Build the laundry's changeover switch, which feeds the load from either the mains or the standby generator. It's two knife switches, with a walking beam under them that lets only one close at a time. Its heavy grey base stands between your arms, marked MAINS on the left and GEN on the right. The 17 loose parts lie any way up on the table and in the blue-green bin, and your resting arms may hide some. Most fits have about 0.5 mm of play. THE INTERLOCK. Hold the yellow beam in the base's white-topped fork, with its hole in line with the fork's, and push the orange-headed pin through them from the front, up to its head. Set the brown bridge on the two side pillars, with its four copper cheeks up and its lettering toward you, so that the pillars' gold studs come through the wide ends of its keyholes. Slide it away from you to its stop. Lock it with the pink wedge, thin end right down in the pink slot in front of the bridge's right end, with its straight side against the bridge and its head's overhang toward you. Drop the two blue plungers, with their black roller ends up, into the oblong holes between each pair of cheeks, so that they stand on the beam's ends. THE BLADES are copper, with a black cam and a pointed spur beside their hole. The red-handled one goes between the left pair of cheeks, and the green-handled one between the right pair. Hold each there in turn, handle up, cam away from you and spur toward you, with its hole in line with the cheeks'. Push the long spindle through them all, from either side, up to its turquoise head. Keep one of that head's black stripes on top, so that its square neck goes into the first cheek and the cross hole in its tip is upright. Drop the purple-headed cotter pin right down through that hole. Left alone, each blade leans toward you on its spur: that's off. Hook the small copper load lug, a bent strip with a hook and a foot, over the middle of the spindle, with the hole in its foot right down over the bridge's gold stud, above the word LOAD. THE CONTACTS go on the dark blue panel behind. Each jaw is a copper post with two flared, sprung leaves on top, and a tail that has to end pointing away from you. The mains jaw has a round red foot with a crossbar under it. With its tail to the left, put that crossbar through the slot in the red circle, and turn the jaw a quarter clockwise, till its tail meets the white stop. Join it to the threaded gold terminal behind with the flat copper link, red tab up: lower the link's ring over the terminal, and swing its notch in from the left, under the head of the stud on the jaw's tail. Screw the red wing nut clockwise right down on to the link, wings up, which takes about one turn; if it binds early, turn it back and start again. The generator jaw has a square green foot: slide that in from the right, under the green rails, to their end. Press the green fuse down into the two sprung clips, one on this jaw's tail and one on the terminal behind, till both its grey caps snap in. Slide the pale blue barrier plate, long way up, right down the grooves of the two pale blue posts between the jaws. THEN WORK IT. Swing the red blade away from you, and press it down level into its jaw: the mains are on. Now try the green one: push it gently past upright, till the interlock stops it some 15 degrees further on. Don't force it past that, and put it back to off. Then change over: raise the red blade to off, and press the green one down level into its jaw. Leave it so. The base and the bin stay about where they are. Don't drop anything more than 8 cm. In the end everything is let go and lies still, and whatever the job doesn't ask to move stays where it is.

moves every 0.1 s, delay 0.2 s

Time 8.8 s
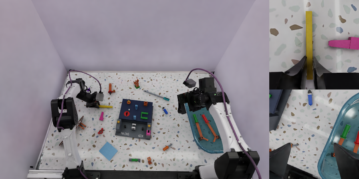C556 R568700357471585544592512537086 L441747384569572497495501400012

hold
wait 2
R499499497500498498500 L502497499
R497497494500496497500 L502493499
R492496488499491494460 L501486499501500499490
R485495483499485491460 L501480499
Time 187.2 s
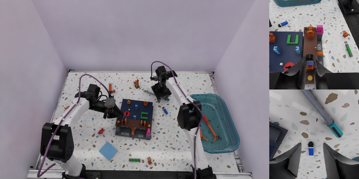C556 R545739392494599514590499544044 L485703348596525487487498401014

R511497469487500496500
R509497473488500496500
R508497477490500497500
R506498481492500498500
R505498487494500498500
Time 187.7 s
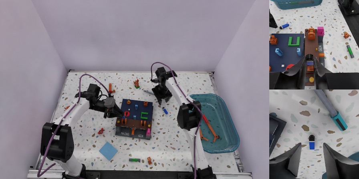C556 R546739387497600506590500544044 L485703348596524487487499401014

R503498492496500499500
R502498495
hold
R499499503
R499500504
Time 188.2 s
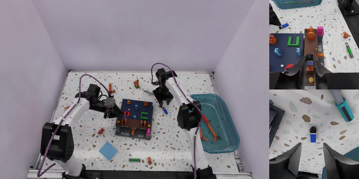C556 R548738383499600500590501544044 L485703348596524487487498401014

R499500504
R499502502
R500502502
R499502502
R500502501
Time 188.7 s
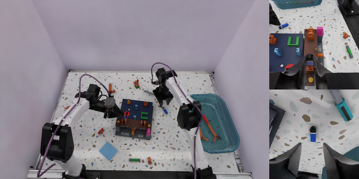C556 R547738383499600501590501544044 L485702348596524487487498401014

R500502501
R500503500
R500503499
R500502499 L500502500501501502490
R500502499 L501502499501502503490
R500502499 L501503499501502503490
R501502499 L501502500
L500501503
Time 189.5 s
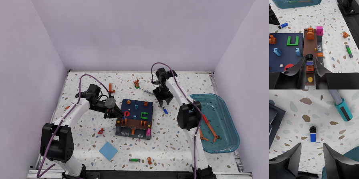C556 R547738384498600501590501544044 L486703347595526486486498401014

L500501504
L500501504
L500502504
L500502504
L500503504
L500503504
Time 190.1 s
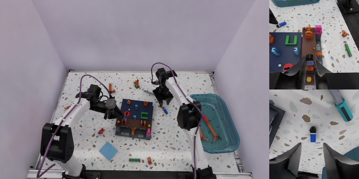C556 R547738383499600500590501544044 L486703346595527485486498401014

L500504504
L500505504
L500505504
L500506504
L500507504
L500508504
L500508504
L500509503
L500510503
L500510503
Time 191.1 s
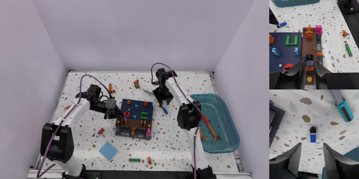C556 R547738383499600500590501544044 L486703347595527486485499401014

L500510503
L501512503
L500514503
L501516503
L501516503
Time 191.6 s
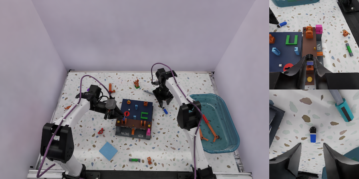C556 R547738383499600500590501544044 L486705347595527486485499401014

L501518503
L501518503
L501518504
L501519504
L501519504
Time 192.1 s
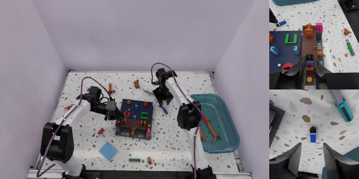C556 R547738383499600500590501544044 L486707346595527486485500401014

L500519503
L500519503
L500519503
L501516503
L501514503
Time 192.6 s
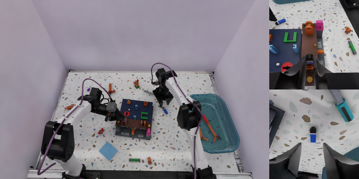C556 R547738383499600500590501544044 L486711346595527486485500401014

L500511503
L500510503
L500510502
L500510502
L500509502
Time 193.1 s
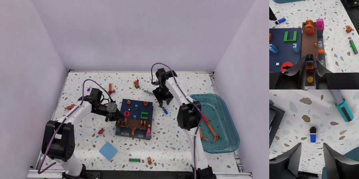C556 R547738383499600500590501544044 L486712347595527486485500401014

L500505502
L500502501
hold
hold
hold
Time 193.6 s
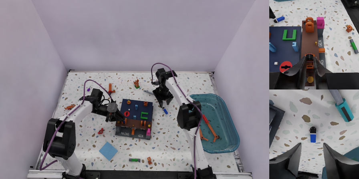C556 R547738383499600500590501544044 L486714347595527485485499401014

L500501500500500500516
L500501500500500500516
L500501500500500500515
hold
hold
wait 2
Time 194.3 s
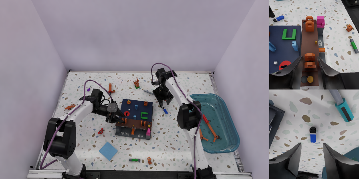C556 R547738383499600500590501544044 L486715347595527485485498401028

hold
hold
hold
hold
hold
hold
L500498500
L500498500
L500498500
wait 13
R499508501
R499514502
R499519502500500499500
R499517504
R499515505
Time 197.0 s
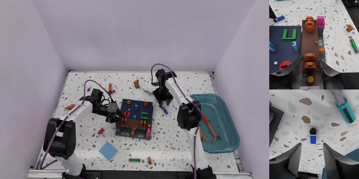C556 R548741383499600499590501544044 L486714347595527485485499401028

R499514504
R499514504
R499515503
R499511503
R499511503
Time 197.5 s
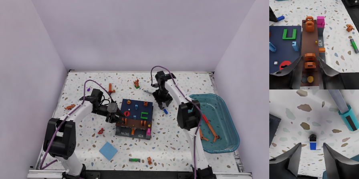C556 R547745383499600500590501544044 L486714347595527485485499401028

R499510503
R499509502
R500509501
R500508501
R500505501
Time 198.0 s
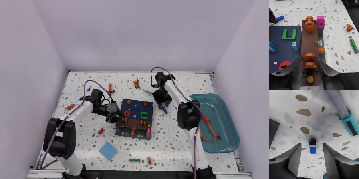C556 R547747383499600500590501544044 L486714347595527485485499401028

R500505502
R500505501
R500505501
R500505500
R500504500
R500504499
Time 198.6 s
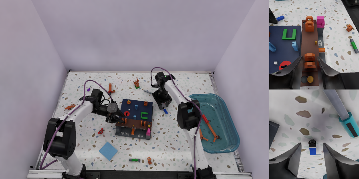C556 R547747384499600501590501544044 L486714347595527485485499401028

R500504499
R500504499
R500504499
R500503499
hold
hold
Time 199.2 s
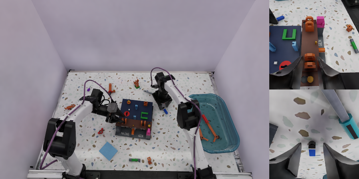C556 R548748384499600500590501544044 L486714347595527485485499401028

hold
R499499500500500500460
R499499500500500500460
R499499500500500500468
R499499500500500500487
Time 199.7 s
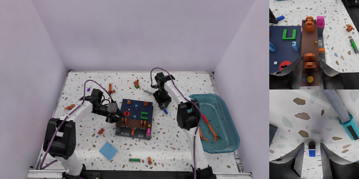C556 R548748384499600500590500544014 L486714347595527485485499401028

R499499500500500500487
R499499500500500500487
hold
hold
hold
R499499501
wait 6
R500495500 L498496498
R500491500 L495492496
R500484500 L490485494500501501500
R500479498501500500490 L486479492
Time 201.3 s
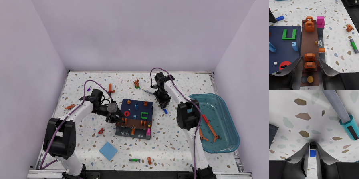C556 R547748385499600501590500544014 L486714347595527485485498401028

R496475499502500503490 L475482499499498505500
R491472500503500506490 L465489504497496510500
R481461506507499512490 L460496505494491515500
R473452511511499517490 L457502505492489519500
R474454509511499517490 L465510500490490518500
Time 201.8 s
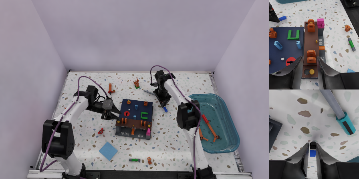C556 R546743386497600504590501544014 L478705350595530489488502401028

R471447511514499519490 L465507500490488519500
R468443515517498521490 L464504501490485519500
R471450513516499519490 L466504501490486518500
R468453513516498521490 L462502503490482518500
R465455513517497523490 L459502504489480519500
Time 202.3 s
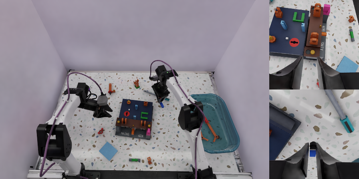C556 R538731390480597516588510547014 L467704352589545499502495400028

R462456513519495525490 L454502503488476520500
R460453514521494527490 L452499504489474520500
R459451512523492528490 L452498503489473519500
R459449512525491529490 L452498502489472518500
R460450506525489529490 L452498502489470517500
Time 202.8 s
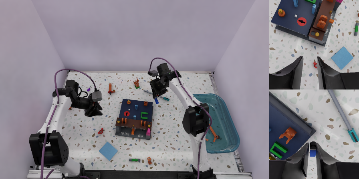C556 R528722392460587529583521552014 L454701353578560515527489404028

R461449503525488529490 L452498501490469516500
R463446498526487528490 L452496500491469515500
R465444493527486528490 L452494501492468514500
R469443486527485528490 L452493501494468513500
R471442481527484527490 L452493500494467513500
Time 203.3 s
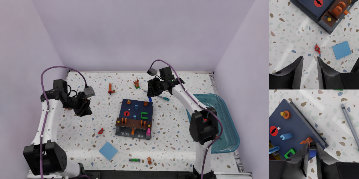C556 R519715390437567539570529565014 L439698353561572532557488419028

R475442476528483526490 L452493500496467512500
R477443470528482525490 L452493501497466512500
R481445463528481524490 L452495502499466511500
R483447458528480523490 L453497502500466510500
R487454468524484518490 L462500504501473509500
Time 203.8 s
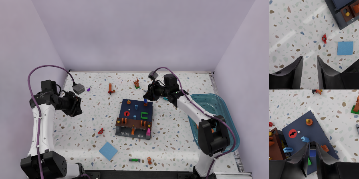C556 R512706381418541540552527581014 L426694351540579546582491443028

R490457465523484517490 L464507503500474507500
R493461461523484516490 L464514501498474506500
R496468460520485513490 L466516501498475505500
R498468456521484513490 L467514500498477505500
R499467454522484513490 L470512500499479505500
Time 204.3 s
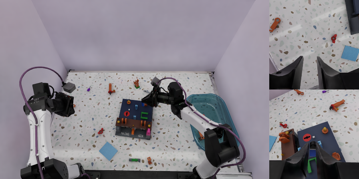C556 R510699368407520532536518592014 L416693350523581554594496466028

R501473453521485512490 L472511500499481504500
R503477450521485511490 L477510501499484504500
R504479451521486510490 L482509503500488504500
R505483453519488509490 L485508504500491504500
R504492464515491507490 L486507504500493504500
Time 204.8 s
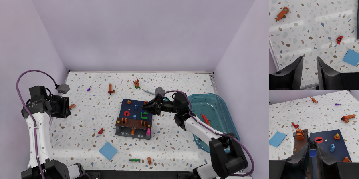C556 R510695354402506521521504598014 L412695349514582556598496480028

R502500476511493505490 L487506504500493504500
R502507484508495504490 L487507504500493504500
R502506489505496503490 L488506503500494504500
R501509491503497502490 L491504502500496503500
R501508492501498501490 L494501501
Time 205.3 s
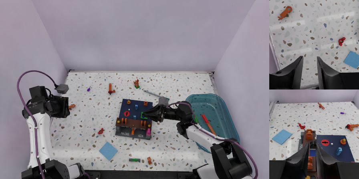C556 R511695347401499515515495599014 L410696350510582556599499484028

R501510492 L498500501
R501512492
R501513493499498500490
R502512494 L502501499
R502509494 L502501499
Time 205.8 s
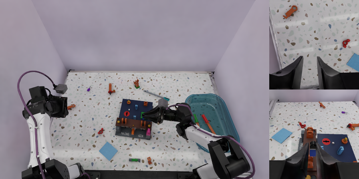C556 R511699346401500515515496599014 L408696350507582557599501487028

R502506493
R502505492
R502503492
R502503492
R502503492
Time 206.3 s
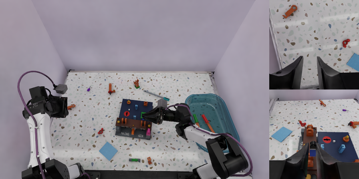C556 R510700347401500515515496599014 L408697350507582557599501487028

R502503492
R502502493
R501499496
R501498498
R501498500
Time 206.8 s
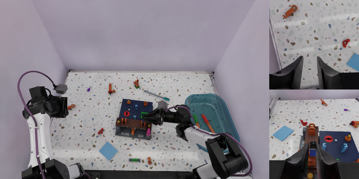C556 R511701345401500513513496599014 L408697350507582557599501487028

hold
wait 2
R501501500
R501502500
R501502500
R501502500
